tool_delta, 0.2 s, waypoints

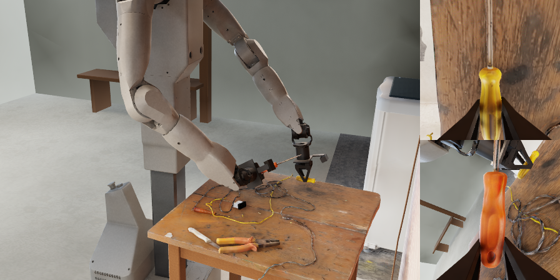R 197 761 1718, 49 22 85, 39 81 -44, 24. L 412 855 1853, 13 98 -17, -37 -11 -92, 23. Base. Camera 886, 0 34 94, 100 0 0

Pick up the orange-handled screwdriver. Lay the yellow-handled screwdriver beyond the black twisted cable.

R517502520507505498476 L500495509501500500477 B500500500
